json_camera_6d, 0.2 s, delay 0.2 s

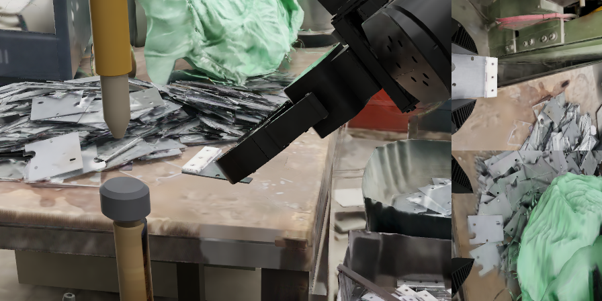R 170 -169 1139, -59 64 49, 33 -36 87, 76. L 12 8 743, -68 52 51, 38 -35 86, 56. Camera 387, -2 -93 -38
{"right": {"position": [0.170, -0.169, 1.139], "rotation": [-0.732, -0.682, -0.001, 0.334, -0.360, 0.871], "gripper": 0.076}, "left": {"position": [0.012, 0.008, 0.743], "rotation": [-0.627, -0.778, -0.045, 0.377, -0.352, 0.857], "gripper": 0.056}}

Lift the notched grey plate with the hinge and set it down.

{"right": {"position": [0.171, -0.169, 1.139], "rotation": [-0.731, -0.682, 0.000, 0.336, -0.361, 0.870], "gripper": 0.076}, "left": {"position": [0.011, 0.009, 0.796], "rotation": [-0.616, -0.788, -0.016, 0.426, -0.351, 0.834], "gripper": 0.043}}
